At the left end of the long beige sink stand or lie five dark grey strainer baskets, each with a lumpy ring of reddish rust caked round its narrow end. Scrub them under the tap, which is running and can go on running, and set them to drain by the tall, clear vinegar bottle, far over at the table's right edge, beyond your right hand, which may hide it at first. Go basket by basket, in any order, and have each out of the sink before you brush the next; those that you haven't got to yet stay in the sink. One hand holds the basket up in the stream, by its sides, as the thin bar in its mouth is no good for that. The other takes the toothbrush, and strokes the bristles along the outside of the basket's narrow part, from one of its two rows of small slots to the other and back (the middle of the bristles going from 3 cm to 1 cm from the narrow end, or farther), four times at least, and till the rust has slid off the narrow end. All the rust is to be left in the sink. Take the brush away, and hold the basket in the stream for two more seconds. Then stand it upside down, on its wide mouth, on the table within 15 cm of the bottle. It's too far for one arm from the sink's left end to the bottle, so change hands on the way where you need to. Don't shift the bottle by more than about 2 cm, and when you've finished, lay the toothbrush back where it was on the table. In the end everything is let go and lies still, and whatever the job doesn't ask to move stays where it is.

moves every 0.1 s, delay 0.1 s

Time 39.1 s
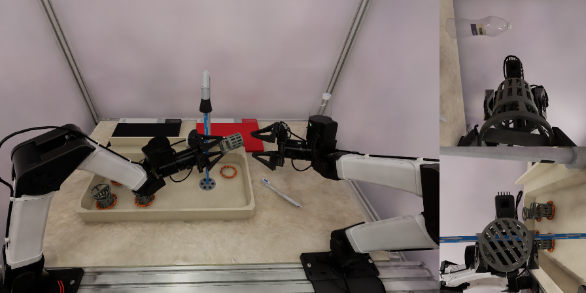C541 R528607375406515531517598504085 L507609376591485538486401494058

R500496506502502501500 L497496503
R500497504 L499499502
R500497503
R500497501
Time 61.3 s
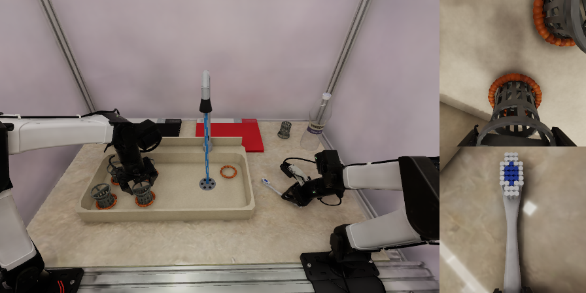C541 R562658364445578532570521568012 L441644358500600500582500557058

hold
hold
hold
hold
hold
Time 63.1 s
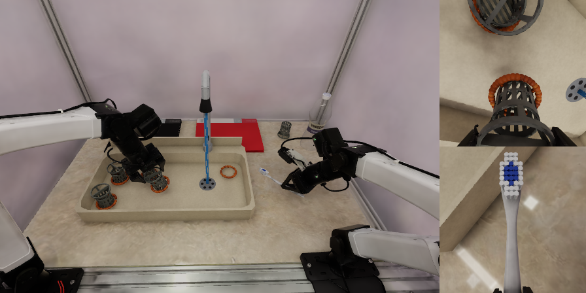C541 R555637358448581528570521568012 L453632363521596516579474555058

R464472494501504506490 L541478509514500479490
R461472496501506507490 L544475510515500478490
R463473498502506507490 L541475510514500478490
R458474500503507509490 L543472511515500477490
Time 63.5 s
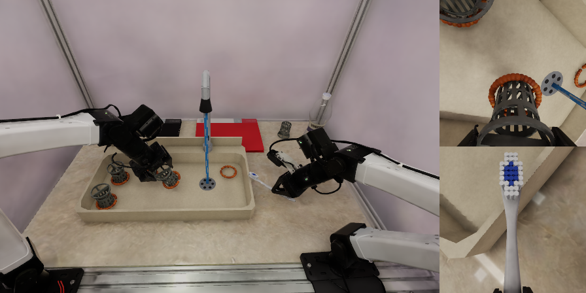C541 R545634352448582523569524568012 L460631365533591525575459552058

R455475503504508511490 L544470512515500476490
R455476505504507512490 L542470510515501477490
R452479504503507514490 L545468510515501476490
R450482504503507515490 L546466511516501475490
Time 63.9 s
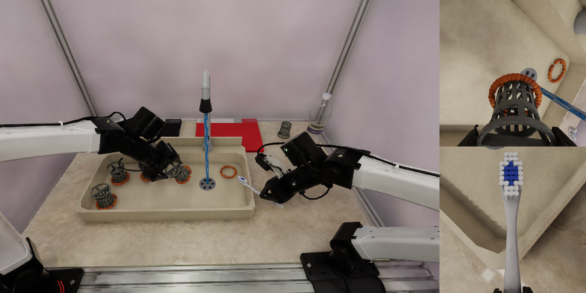C541 R535634347447582523570527566012 L468629368545583533568444547058

R451483504503506515490 L543465510515501476490
R450488501502506516490 L543464510516501475490
R450493499501506517490 L543464510516501475490
R453495498501505516490 L540467508514501477490
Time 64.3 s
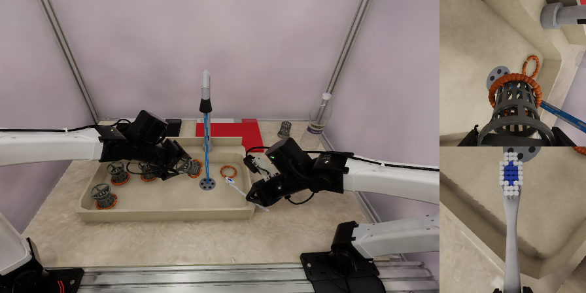C541 R524634344442578524570532563012 L477626370556572541559430541058

R450497498499505517490 L536468507513501480490
R447495501499505519490 L532472506511501482490
R447492513499504519490 L525479504508501486490
R452488522500503517490 L519485502506501490490
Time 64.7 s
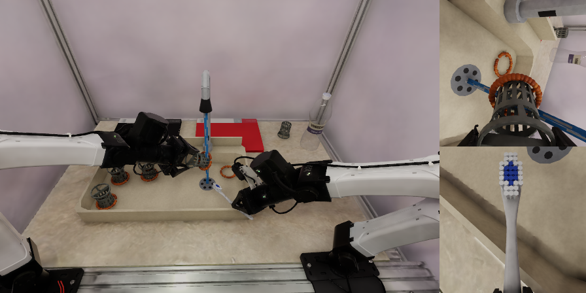C541 R514639341438575522570539560012 L484621372565559547549419534058

R461482524502502516490 L515487500505501492490
R465474526503501515490 L513487499504501493490
R467467526504499515490 L512488498504501493490
R468467526504498514490 L512489498504501494490
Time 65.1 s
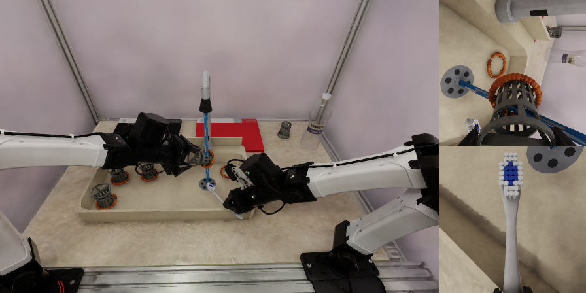C541 R509643345437574524571543556012 L485620373567557548546417532058

R471470523504498512490 L511490499503501494490
R474473518504496510490 L508491501503501496490
R476474515505496510490 L504493502502500497490
R477475515505496510490 L501497502
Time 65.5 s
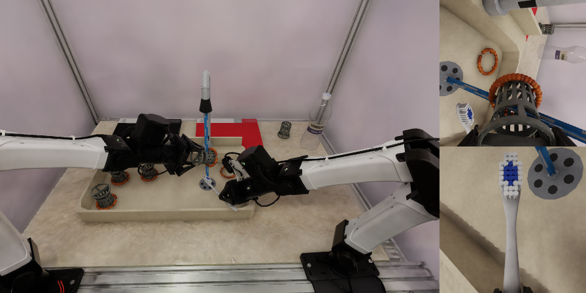C541 R505641350435572524571545554012 L488618372570552549543415530058

R478476515505496509490
R477476516505496509490
R477474516505496509490
R479475512505496509490 L499502500
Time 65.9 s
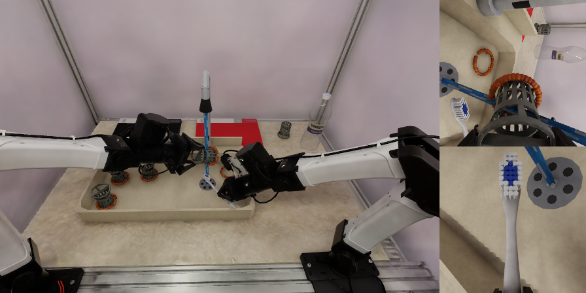C541 R504641353435572524571546554012 L488617373571551549542414529058

R481476510505496509490
R482478507505496508490
R482478507505496508490
R482478508505496508490
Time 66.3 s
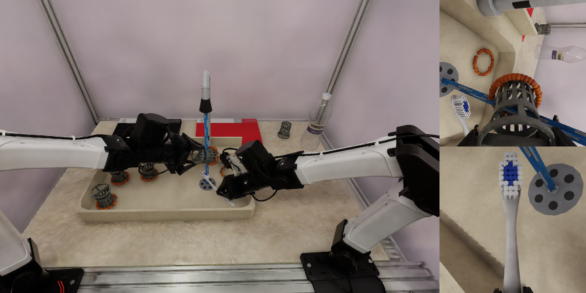C541 R504640354435572524570546554012 L488617373571551549542414529058

R482478508505496508490
R484480507505496508490
R489486505504498506490
R494493502502499503490
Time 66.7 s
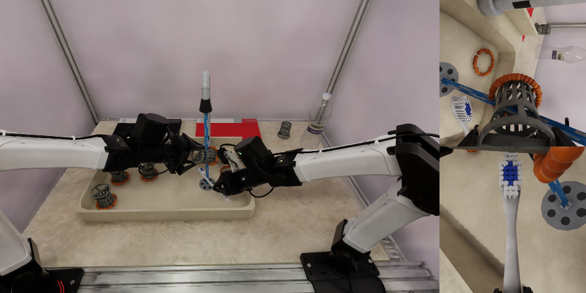C541 R500636355430567525566548557012 L488617373571551549542414529058

R498498501
hold
hold
hold
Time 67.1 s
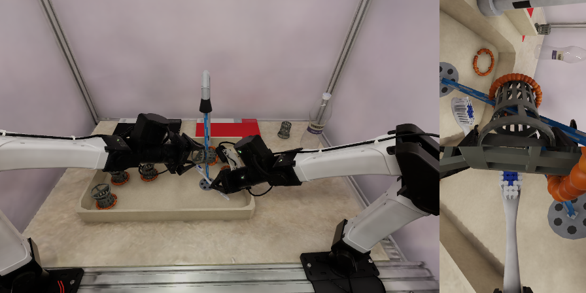C541 R499634356428565525565549558012 L488617373570551549542414529058

hold
R505492502501499499490
R509483505502498499490
R511480506504496498490
R512480504506494497490
R510487498505494497490
R508495495503495496490
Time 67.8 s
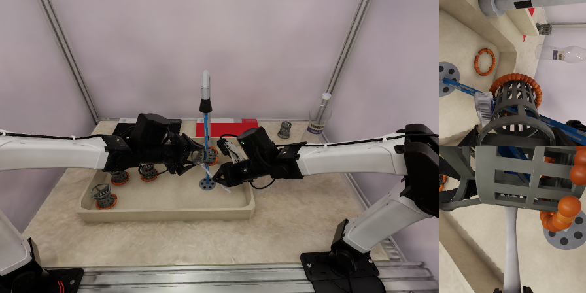C541 R500630359428565526564546562012 L488618373570551549542414529058

R506496496487510503490
R505495497471524510490
R505495497458537515490
R505495497450544518490
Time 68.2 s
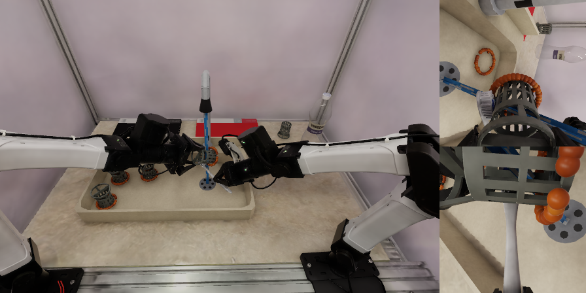C541 R501630358429566525567553552012 L488618372570551549542414529058

R505495498461535514490
R505495498473523509490
R506500490481511503490
R507504484485503500490
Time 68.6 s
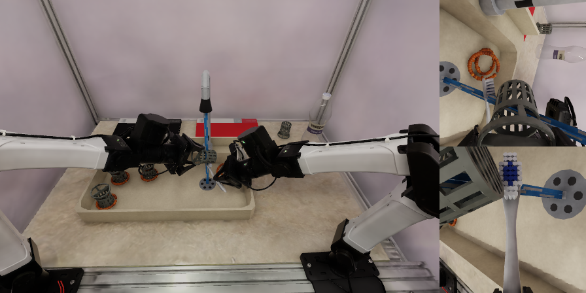C541 R501630358428565524569572510012 L488618372570552549542414529058

R507504483488500499490
R507502486494497498490
R506500490500495497490
R506499493517481493490
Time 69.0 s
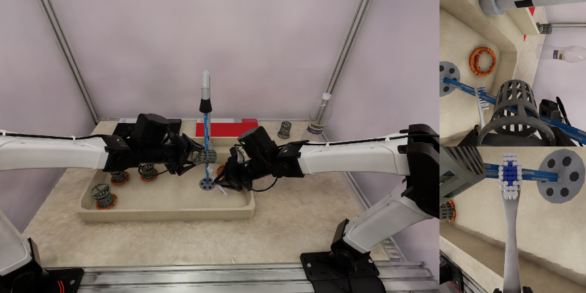C541 R501631355429567519569572504012 L488618372570552549542414529058

R505498494533467490490
R505497495538463489490
R505497495537465490490
R504494501529477492490
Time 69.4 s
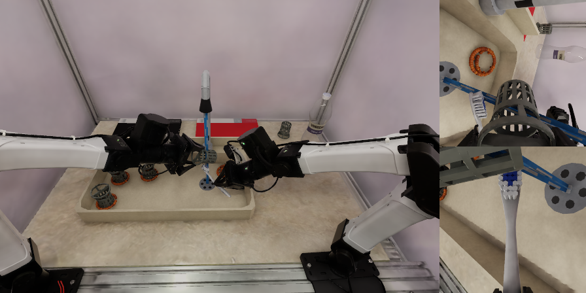C541 R502631355429568518569562539012 L488618372570552549542414529058

R503492504522486495490
R503491507516494498490
R502489509513498499490
R501488511512500501490
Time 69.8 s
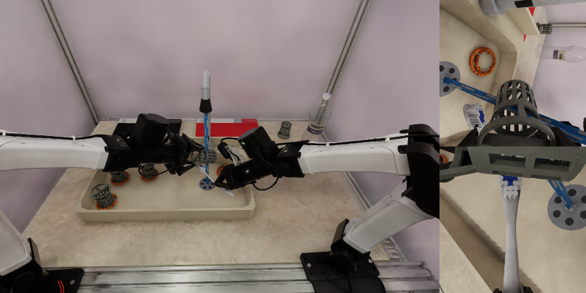C541 R502631355429568519563549560012 L488618372570552549542414529058

R501487511511501501490
R501488510509501501490
R502489507508501501490
R502492503504501501490
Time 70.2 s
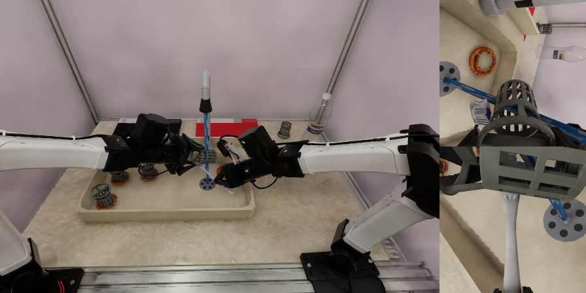C541 R501630357429567523562545564012 L488618372570552549542414529058

R503493500501501501490
R503494499489512505490
R503494499477522509490
R503494499473526511490
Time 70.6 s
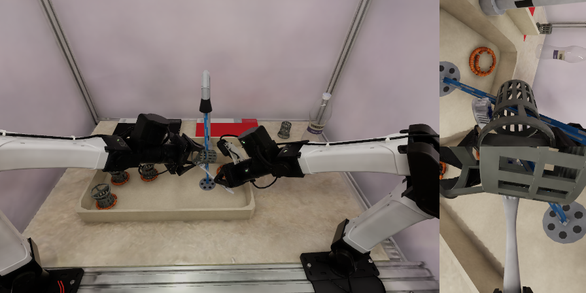C541 R501630358429566523564547561012 L488618372570552549542414529058

R503494499474525511490
R503494499482518508490
R503494499489512505490
R503494500494507503490
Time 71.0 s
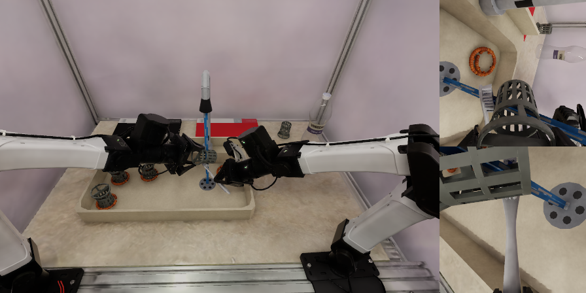C541 R501630358429566523570562536012 L488618372570552549542414529058

R503494500497505502490
R503494500498504502490
R503494499498503502490
R503495499
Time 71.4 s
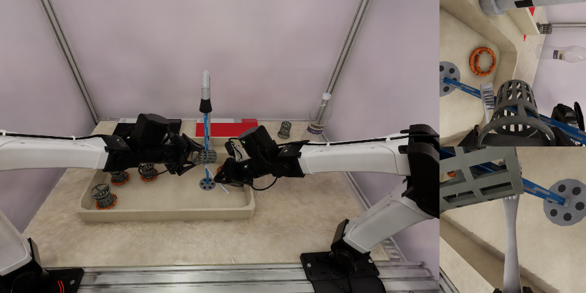C541 R501630358429566523570564532012 L488618372570551549542414529058

R503497499
R502499500
L499502499
L499503499
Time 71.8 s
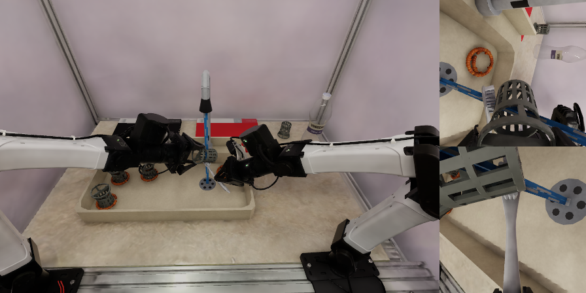C541 R502628357428565524569566530012 L488617373571550549541414529058

L499503499
L499503499
L499502499
L499502499
L499502499
L499502499
L499502499
L499502500
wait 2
R500500500515487495490
R500500500530475489490
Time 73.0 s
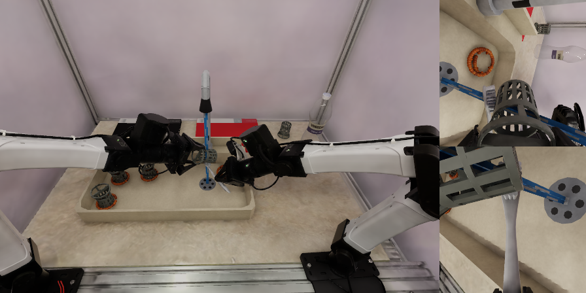C541 R502629357428566524570565530012 L488617373571551549542414529058

R500500500535470488490
R498498501534471489490
R498497501524480493490
R498497501516487496490
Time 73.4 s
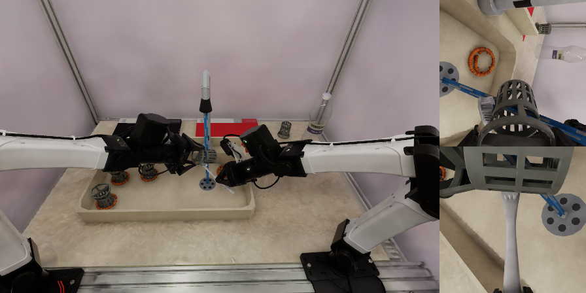C541 R503629357429567523564547560012 L488618373571551549542414529058

R497497501494507504490
R497496501474525511490
R497496501467531514490
R497496502467531514490
